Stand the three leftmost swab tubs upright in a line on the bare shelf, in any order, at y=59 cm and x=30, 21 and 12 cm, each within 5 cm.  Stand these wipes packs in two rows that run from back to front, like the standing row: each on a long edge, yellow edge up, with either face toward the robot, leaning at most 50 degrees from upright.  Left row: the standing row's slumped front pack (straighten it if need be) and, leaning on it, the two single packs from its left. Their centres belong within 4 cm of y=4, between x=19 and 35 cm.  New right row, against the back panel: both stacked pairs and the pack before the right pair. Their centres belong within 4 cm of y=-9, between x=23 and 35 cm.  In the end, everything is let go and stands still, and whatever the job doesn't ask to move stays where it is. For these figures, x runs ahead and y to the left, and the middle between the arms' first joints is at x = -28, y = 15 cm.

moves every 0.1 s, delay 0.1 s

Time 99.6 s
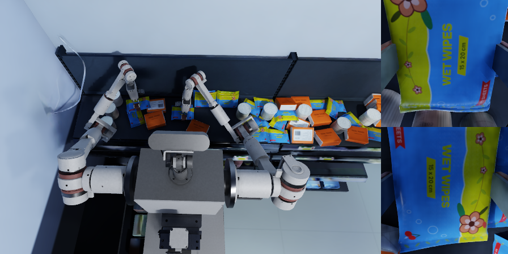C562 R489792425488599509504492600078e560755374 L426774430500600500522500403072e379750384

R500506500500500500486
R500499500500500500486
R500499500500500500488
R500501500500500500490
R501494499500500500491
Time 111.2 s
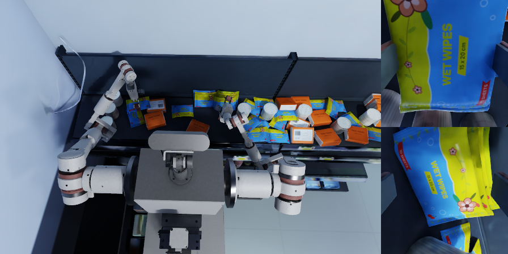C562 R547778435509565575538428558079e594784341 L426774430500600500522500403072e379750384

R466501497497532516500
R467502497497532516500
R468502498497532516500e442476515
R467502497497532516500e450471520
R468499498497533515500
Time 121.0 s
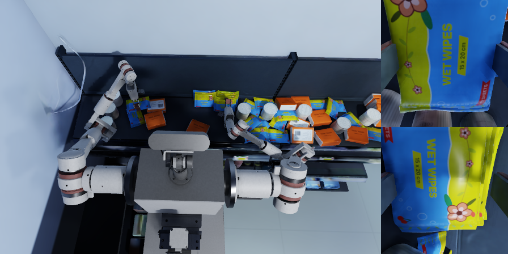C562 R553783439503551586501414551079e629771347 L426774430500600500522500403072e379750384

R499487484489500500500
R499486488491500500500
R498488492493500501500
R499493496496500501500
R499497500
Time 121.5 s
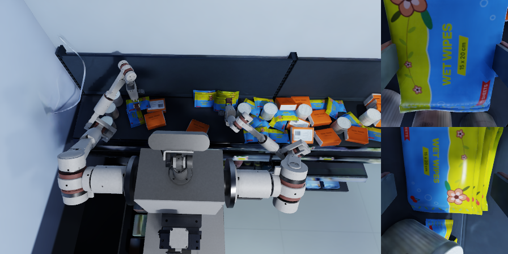C562 R553778432503564577502423564079e624770353 L426774430500600500522500403072e379750384

hold
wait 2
R510501496497502502500
R519503492494505503500
R538503485488511507500
R553503478483515511500
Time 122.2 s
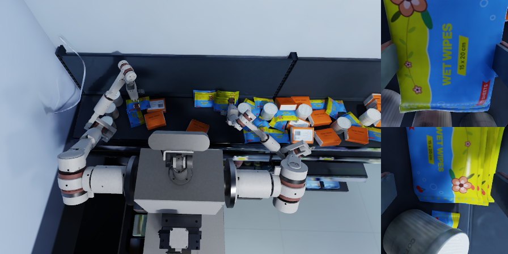C562 R558778428504570571509429570079e625769353 L426774430500600500522500403072e379750384

R558490478482516511500
R558480477481516511500
R553470481484515511500
R548464483486514510500
R533472489490510507500
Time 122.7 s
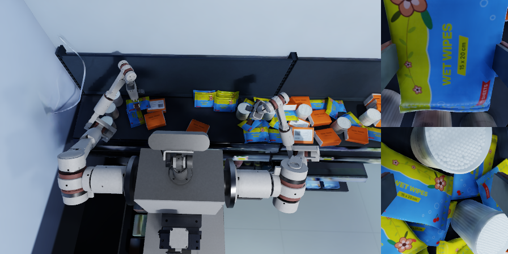C562 R587770414503591542543461581079e632764353 L426774430500600500522500403072e379750384

R520481494494506504500
R510491497497503502500
R502497501
hold
hold
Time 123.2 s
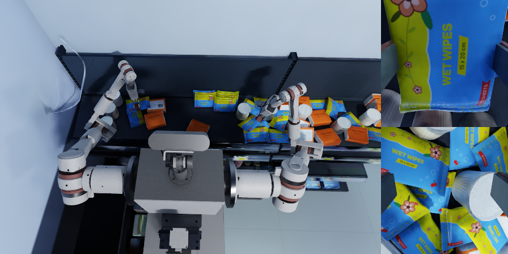C562 R595762412501594534551470580079e633759358 L426774430500600500522500403072e380751384

L510499499502501501490
L520498497504502501490
L539495495509504501490
L555494493513505501490
L563493492514507501490
L565493491514507501490
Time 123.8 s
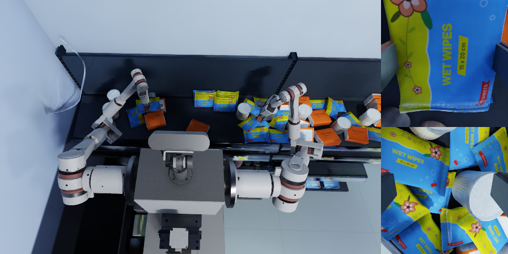C562 R595762412501594534552470580079e633759358 L444772427499599516517516403072e390752385

L566496495514507502490
L566498500514507502490
L565503508514507502490e544504496
L563508514514507502490e543507491
L562512517514506501490
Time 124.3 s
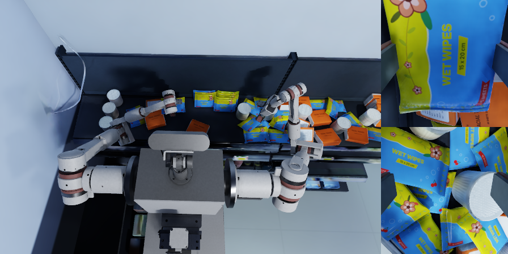C562 R595762412501594534552470580079e633759358 L480771428500590543504543410073e412752385

L560514520513506502490
L557513520513505502490e545516476
L557513519512505501490e549524465
L542521511510503501490
L526525507510502500490
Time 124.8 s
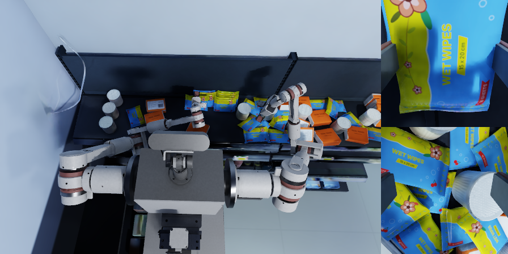C562 R595762412501594534552470580079e633759358 L512778438505576564495565424073e431758374

L514524504506501500514
L506521502501500500506e507514481
L503514503e506511485
L500510501
L499505500
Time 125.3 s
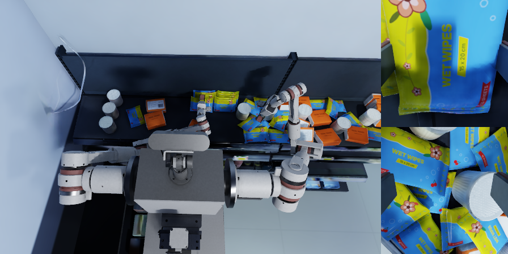C562 R595762412501594534552470580079e633759358 L518787441506570571493571430078e437767363

hold
hold
hold
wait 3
L501496498502499500500
L501490496504499500500
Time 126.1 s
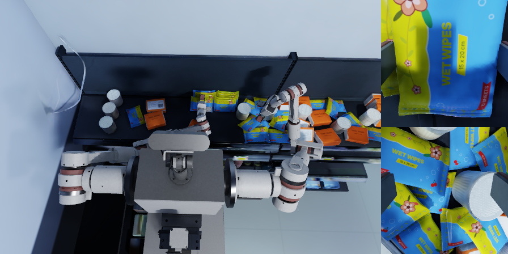C562 R595762412501594534552470580079e633759358 L518787441506570571494572430079e437767362

L502489500508500500500
L503490506512501499500e502515479
L502496508508501499500
L500501509504500500500
L500499511504499500500e503504492
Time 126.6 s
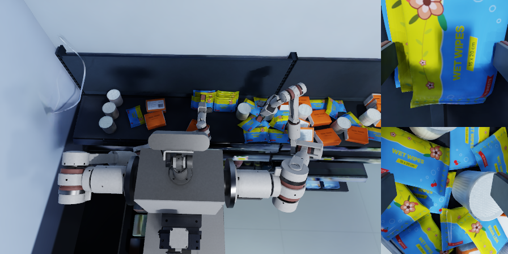C562 R595762412501594534552470580079e633759358 L519783443507560580495580441079e437771357

L499499510503500500500e505506488
L500499498499500500500
L500497489496499500500
L500493483495500500500
L501488479494500500500
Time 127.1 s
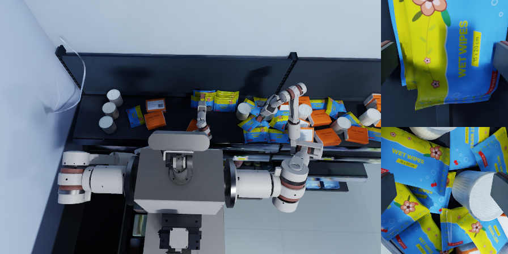C562 R595762412501594534552470580079e633759358 L518782444505559580494581441079e439772354

L501490482495500500500
L502490487
L501495493
hold
hold
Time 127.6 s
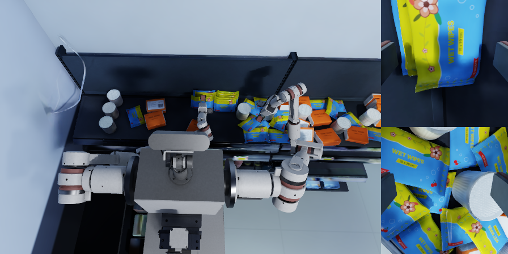C562 R595762412501594534552470580079e633759358 L518778436505564577494577437079e440771355

hold
L491498499497503501500
L482496498495506502500
L464491496492512504500
L449487493488517506500
L442484494487518506500
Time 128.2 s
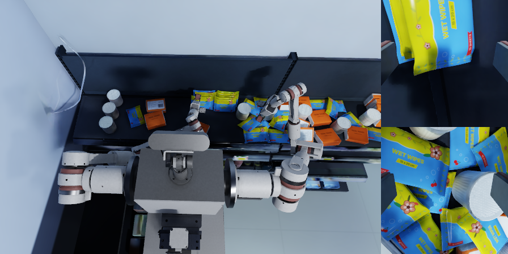C562 R595762412501594534552470580079e633759358 L507775434513573568479569430079e433771359

L440482495487518507500
L438483495486518507500e458483532
L438484495486519506500e454479534
L436491496487519507500
L436499495487519507500
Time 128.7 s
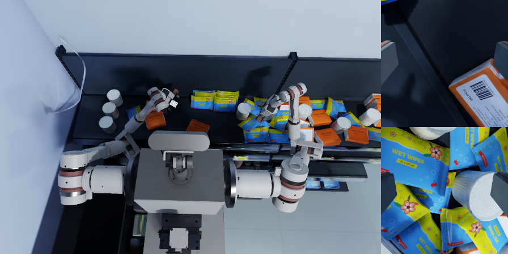C562 R595762412501594534552470580079e633759358 L474768430521590538443543430079e412766373

L437509494487519507500
L438516494487518507500
L439520494486517508500
L439521494486517508500
L441520493487517507500e456487502
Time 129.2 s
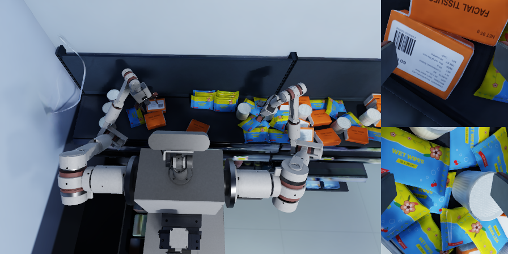C562 R595762412501594534552470580079e633759358 L441776427515599506415516450079e391761378

L443519493487517507500e458486501
L459513496491512505500
L475508498495506503500
L488504499497503501500
L497501500
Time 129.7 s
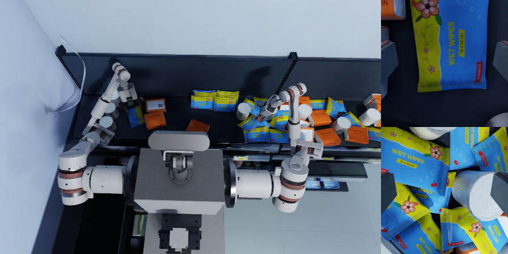C562 R595762412501594534552470580079e633759358 L420783425505599487405501469079e375756379

hold
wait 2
L499507499501498501500
L498514498501495501500
L499519497500496500500
L500521497
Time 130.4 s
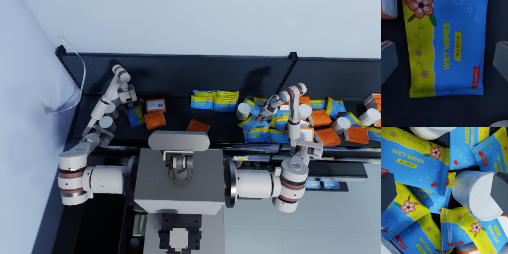C562 R595762412501594534552470580079e633759358 L419787424505599487406500466079e374758377

L500517497
L500513498
L500511498
L500510498
L501505499500499500485
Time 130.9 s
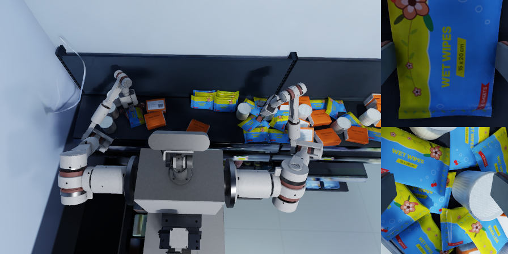C562 R595762412501594534552470580079e633759358 L419795423505599487406500465079e373761374

L500499500500499500485
L500498500500500500488
L500500500500500500490
L500494500500500500491
L500487500500500500491
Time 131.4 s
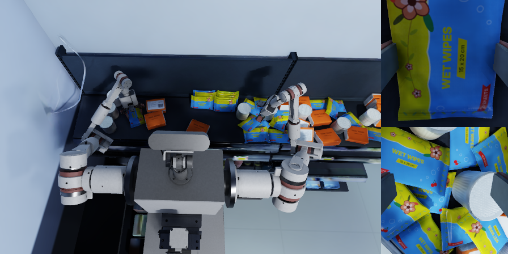C562 R595762412501594534552470580079e633759358 L419795423505599487406500465073e373761374

L500485501
L500485500
L501491500
L501498501
hold
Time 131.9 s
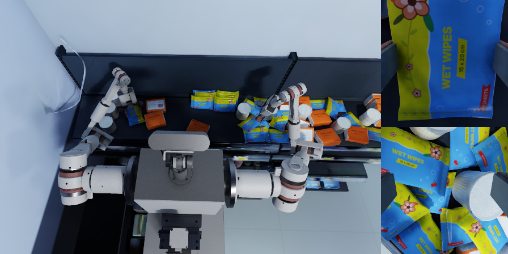C562 R595762412501594534552470580079e633759358 L418789423505599487407500464073e374759376

hold
L500491500
L500482500
L510472501502497499490
L520465501504494498490
L540479502508489495490
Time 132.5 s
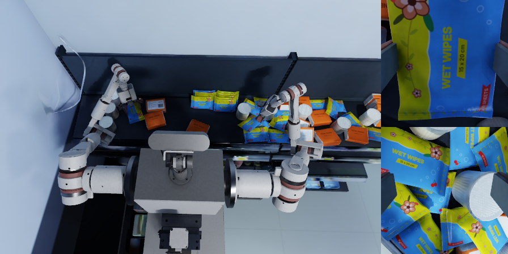C562 R595762412501594534552470580079e633759358 L421780423506599489408501461073e378758378

L557495502510483492490
L562501499510483492490
L562500499511483492490
L563500499511482492490
L563501499511482492490
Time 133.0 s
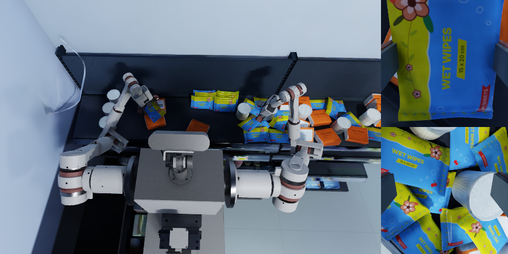C562 R595762412501594534552470580079e633759358 L450776423519597513427523435073e396765375

L563501500511483492490
L563502502510483492490
L562503507510483492490
L561503511510483493490e526503493
L560504514510483493490e526499496
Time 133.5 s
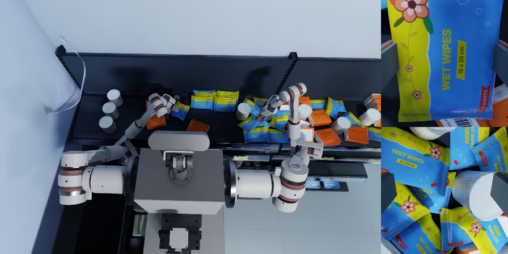C562 R595762412501594534552470580079e633759358 L484777426525588541460547421073e415772366

L558504517511484494490
L555504515509485494490
L551504514508486494490
L536513510509491496490
L521523507510496498490
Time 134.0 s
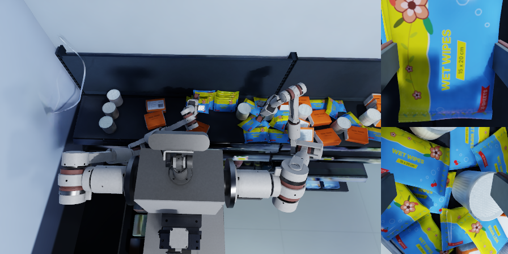C562 R595762412501594534552470580079e633759358 L514779434520575563491565425073e431771362

L510523505505499500514
L504518503501500501506
L502511502e503507489
L500508502e504507487
L500506500
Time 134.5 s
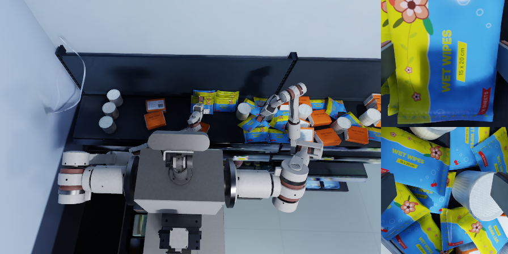C562 R595762412501594534552470580079e633759358 L519786437520569570493572431078e431774357

L500503499
L500503499
L500503499
L500502499
L500502499
L500502499
L500502499
L499502499
L499503499
L500503499
L500502499
L500502499
L500504500
L500505501
L500504500
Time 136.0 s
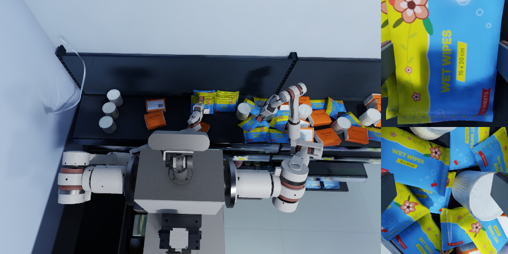C562 R595762412501594534552470580079e633759358 L519786438520568570494572431078e432775356

L499503499
L499503499
L500503499
L500503499
L499503499
L499503499
L500503499
L500503499
L499503499
L499503499
L500502499
L500503499
L499505500
L499505500
L500504500
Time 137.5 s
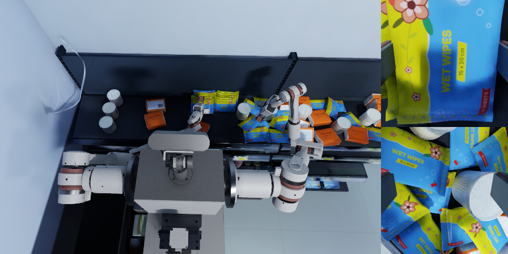C562 R595762412501594534552470580079e633759358 L519786438520568570494572431078e432775355

L499504499
L499504499e501502495
L500504499
L500504498
L499504499
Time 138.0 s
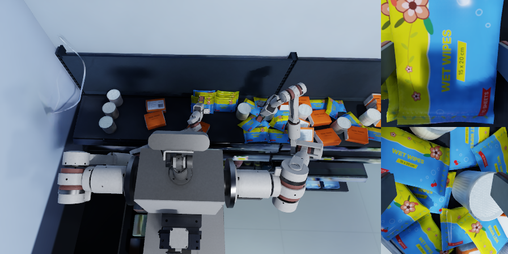C562 R595762412501594534552470580079e633759358 L520786439520568571494573432079e432775355

L499504499
L500503498
L500504498
L499504499
L499504499
L500504498
L500504499
L499498497501500500500
L499493495503500500500
L500493498507500500500
L501492503511500499500e495510487
L500497507508500500500e499509485
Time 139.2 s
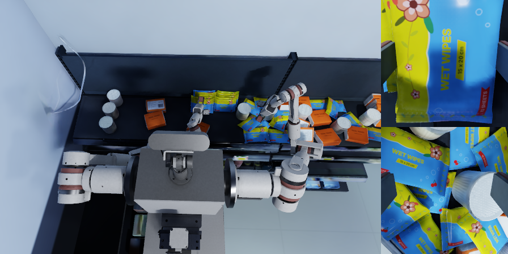C562 R595762412501594534552470580079e633759358 L519784438520562576495578438078e431776354

L499501509504500500500
L500499510504500500500
L500499509504500500500
L500497499500500500500e508504488
L499496490496500500500e515503485
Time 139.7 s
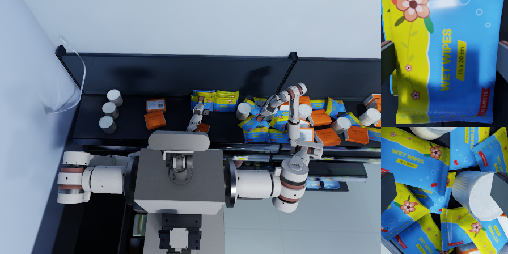C562 R595762412501594534552470580079e633759358 L519784442520556580494582444078e430779350

L501493482494500499500
L501489479494500500500
L501489482496500500500
L501491486497500500500
L501496492
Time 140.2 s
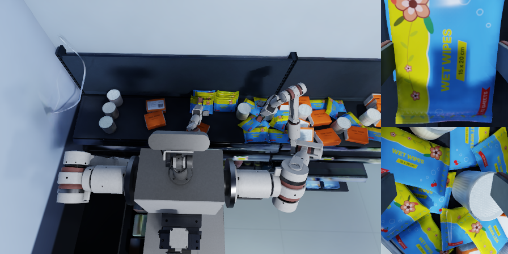C562 R595762412501594534552470580079e633759358 L518780434519563575494577437078e435779346

L502499498
hold
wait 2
L500499507503500500500
L500498515506499500500
L499503517507499500500
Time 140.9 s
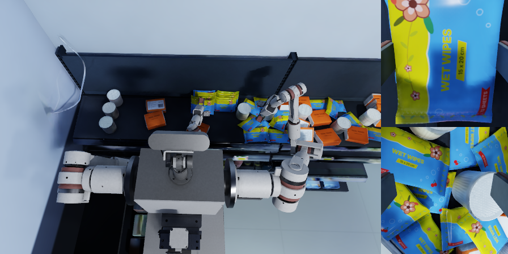C562 R595762412501594534552470580079e633759358 L519779433520562576495578438078e436779346

L499507517506499500500
L499511510503499500500
L499512503
L499512500e499506488
L500511498e501507485
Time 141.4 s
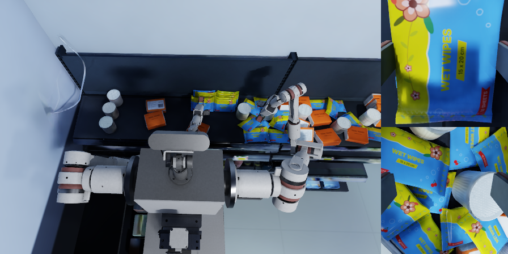C562 R595762412501594534552470580079e633759358 L519783439519556581496583444078e432780346

L500510498
L500507501
L500504501
hold
hold
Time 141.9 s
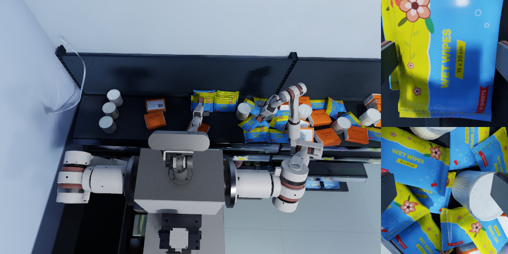C562 R595762412501594534552470580079e633759358 L519784440519555582496583445078e432781343

hold
L504498499503500500500
L509495499505500500500
L513498498
L516500499e515498492
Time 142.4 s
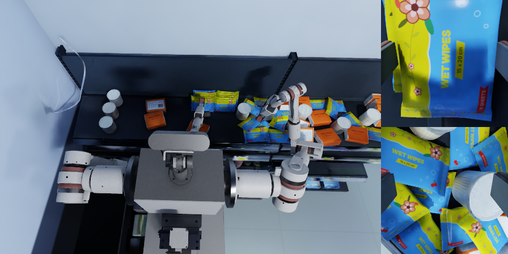C562 R595762412501594534552470580079e633759358 L520784440518551584496586448078e433782343

L512500494e514500488
L506499489
L503499493
hold
hold
